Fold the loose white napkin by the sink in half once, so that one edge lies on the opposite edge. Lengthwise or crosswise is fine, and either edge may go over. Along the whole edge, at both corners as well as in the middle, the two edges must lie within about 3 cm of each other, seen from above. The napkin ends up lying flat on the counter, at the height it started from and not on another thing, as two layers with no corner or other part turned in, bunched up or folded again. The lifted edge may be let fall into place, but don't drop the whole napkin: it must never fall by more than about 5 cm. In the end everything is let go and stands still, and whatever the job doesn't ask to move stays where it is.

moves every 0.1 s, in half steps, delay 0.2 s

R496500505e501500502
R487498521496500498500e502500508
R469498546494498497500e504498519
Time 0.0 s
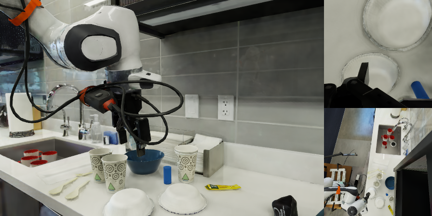C506 R481547391503597522438484577084e399445297

R447496575490498494500e507498531
R424496604485496490500e510498545
R402494626484496488500e513498555
R378496641483496487500e516500563
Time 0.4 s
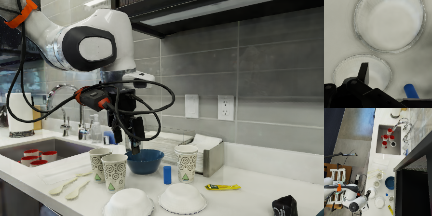C506 R474547399505598519436488576084e399445299

R355496648485496486500e516500567
R331496647487496486500e515502570
R310496643490496487500e514504571
R297494632496496489500e511506570
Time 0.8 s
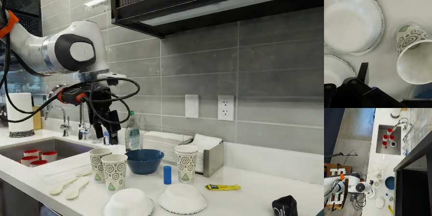C506 R448547422513598513432499573084e399445308

R289492619498496489500e509508567
R288490601502496492500e509508562
R294486583504496495500e508510558
R310482567506498499500e509510551
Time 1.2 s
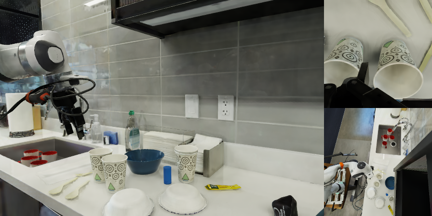C506 R414547439518597514429503570084e399446315

R338482551506500499500e507508544
R373482537e508508537
R417486525503502501500e508506530
R459490517e509504523
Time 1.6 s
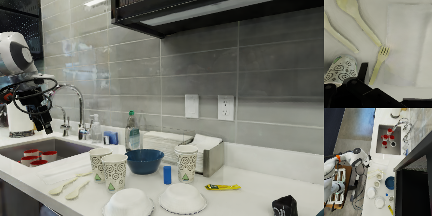C506 R388545445518597519427500568084e399446319

R488494512
R501496509
R504496507
R504494507
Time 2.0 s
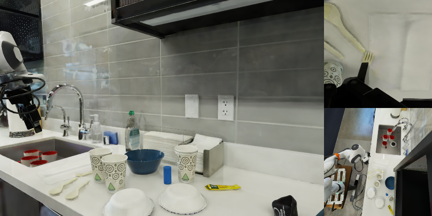C506 R385544446517597519427499568084e399447321

R503494505
R499496503
hold
hold
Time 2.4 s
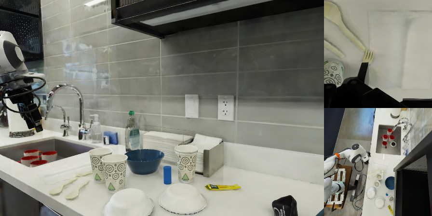C506 R385544447517597519428500569084e399447322

hold
hold
hold
hold
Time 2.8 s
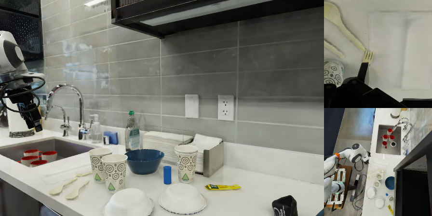C506 R385544447517597519428500569084e400447323

R499512526500500500460
R496524553500498500460
R493536576498496501460
R490550589498496504466
R487558596497496506475
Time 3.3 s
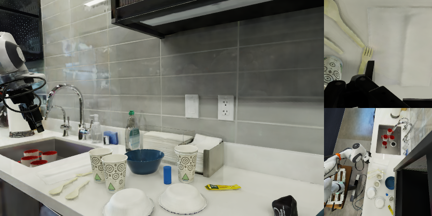C506 R385545452520596520427501568063e402449328

R486558594497498506483
R485562592499498505492
R485564590
R485562585499498503500
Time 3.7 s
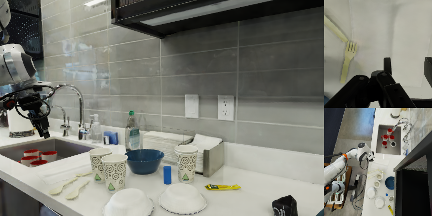C506 R385553464519596519426501567037e409455342

R487566581
R490568578
R491570575499498503500
R493574571
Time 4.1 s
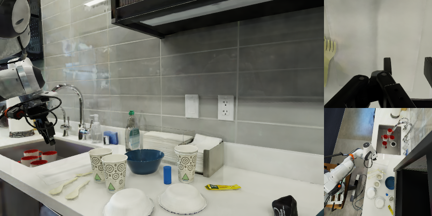C506 R384564474519596519425501567037e412464354

R495574568
R497570562
R494550550
R493544539
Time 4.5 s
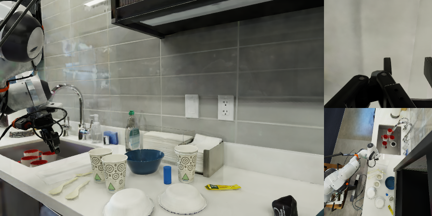C506 R385577483519597518425502566037e412474364

R492536530
R494530525
R493526523505498504500
R492522521505498504500
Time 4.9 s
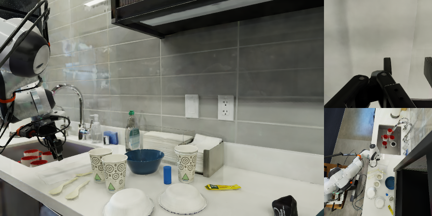C506 R385583485519597517425503566037e412479369

R492518521506498506500
R492514521507498505500
R493514520507498505500
R492512518507498505500
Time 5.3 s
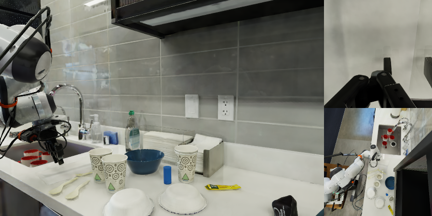C506 R385588486519597516425504566037e412481370

R492510518506498506500
R491504517506500506500
R491500517505500504500
R490496515506498503500
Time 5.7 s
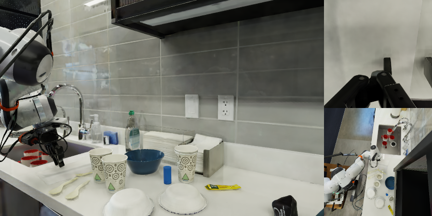C506 R386590487519597516425503566037e412483371

R492496514506498503500
R491496512505498504500
R491496512505500504500
R493498511505500504500
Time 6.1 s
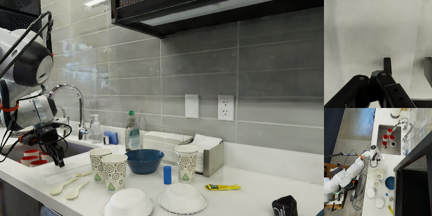C506 R385590487519597517425503566037e412483372

R495498507
R498498504
hold
hold
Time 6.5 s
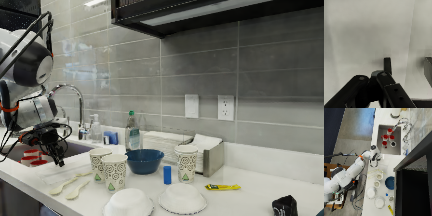C506 R385590489517597519425500566037e412483372

hold
R498500497498500501463
R498500497498500501463
R498500497498500501466
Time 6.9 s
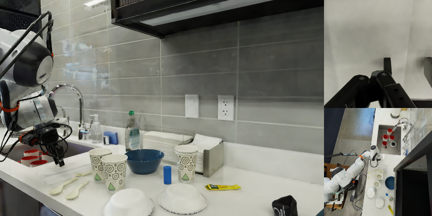C506 R384590489517597519425500566030e412483372

R499500498498500501475
R501500497498500501483
R501500497500500500492
R501500497500498500492
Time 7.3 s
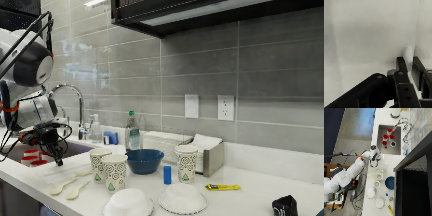C506 R384590489517597519425500566008e412483372

R501500497500498500492
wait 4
R488480495491490489492
R478460494483480480492
R473440490477474469492
R471426489474470464492
